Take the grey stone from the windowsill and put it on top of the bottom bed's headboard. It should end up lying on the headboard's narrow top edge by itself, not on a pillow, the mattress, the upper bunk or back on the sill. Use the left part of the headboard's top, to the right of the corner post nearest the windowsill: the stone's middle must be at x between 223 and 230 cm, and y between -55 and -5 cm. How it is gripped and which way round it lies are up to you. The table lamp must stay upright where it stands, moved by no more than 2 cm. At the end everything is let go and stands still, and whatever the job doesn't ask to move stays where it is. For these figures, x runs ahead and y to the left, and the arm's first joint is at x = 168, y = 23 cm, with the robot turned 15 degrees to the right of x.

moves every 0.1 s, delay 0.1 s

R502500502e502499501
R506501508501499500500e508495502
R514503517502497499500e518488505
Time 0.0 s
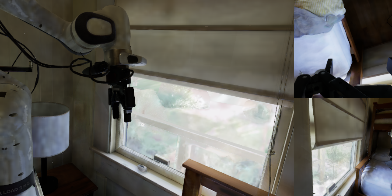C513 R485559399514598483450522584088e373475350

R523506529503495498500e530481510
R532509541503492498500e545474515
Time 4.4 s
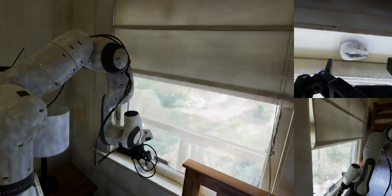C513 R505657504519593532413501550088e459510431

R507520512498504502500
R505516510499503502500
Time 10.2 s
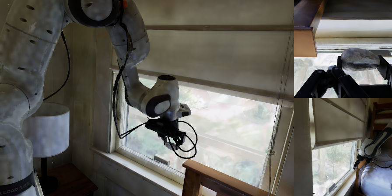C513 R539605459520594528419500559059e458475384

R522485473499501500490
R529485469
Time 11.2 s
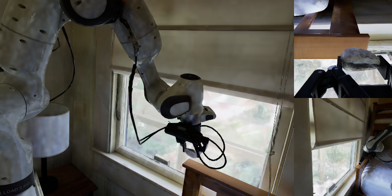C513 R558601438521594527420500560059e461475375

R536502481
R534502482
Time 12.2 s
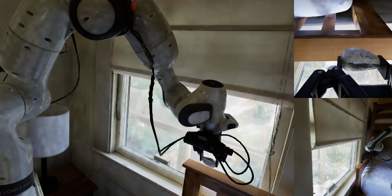C513 R573603427521594528421499561059e469482370

R515499493
R513499495
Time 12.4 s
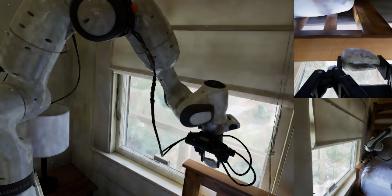C513 R574604426521594528421499561059e470482370

R511499496
R509498498
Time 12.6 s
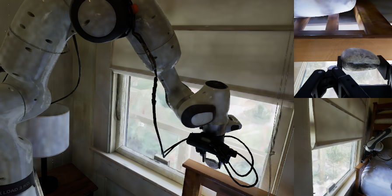C513 R575604426521594528421499561059e470483369

R508498498
R507498498
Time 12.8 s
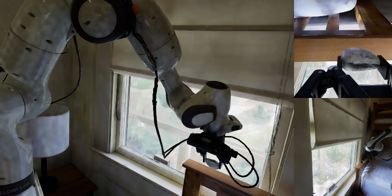C513 R575604426520594528421499561059e470483369

R507498498
R506498499
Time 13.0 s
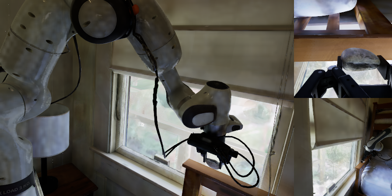C513 R575604426520594528421499561059e471483369

R505499500
R503500501
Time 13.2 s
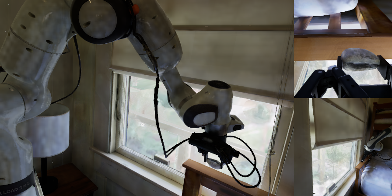C513 R576603425521594528421499561059e471483369

hold
hold
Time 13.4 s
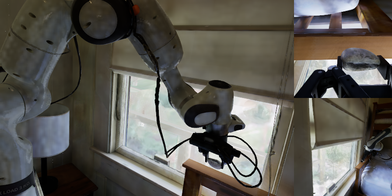C513 R577603425521594528421499561059e471483369

hold
hold
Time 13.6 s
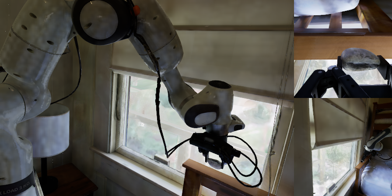C513 R577603425521594527421500561059e471483369

hold
hold
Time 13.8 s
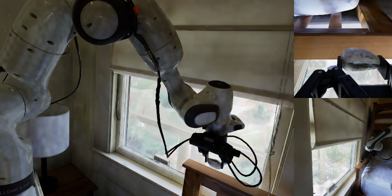C513 R577604426521594527420500561059e471484370

hold
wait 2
R501507502
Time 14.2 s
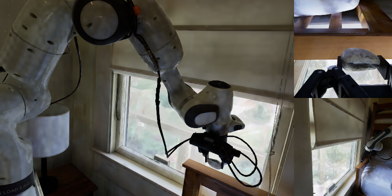C513 R577604425521594527421500561059e471484370

R503513504
R504517506
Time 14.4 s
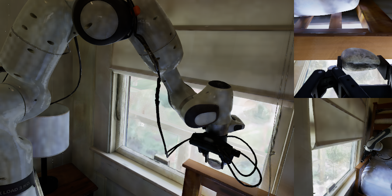C513 R577604425520594527421500561059e471484370

R506518507
R508516508
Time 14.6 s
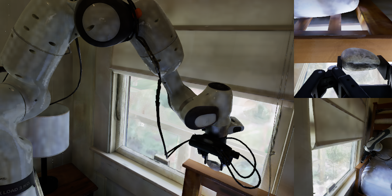C513 R577606426520594526421499561059e472485370

R508512506
R508510505
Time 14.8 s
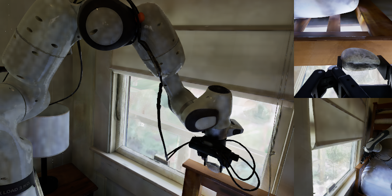C513 R577609427519595526421499561059e474486371

R507509504
R506509503
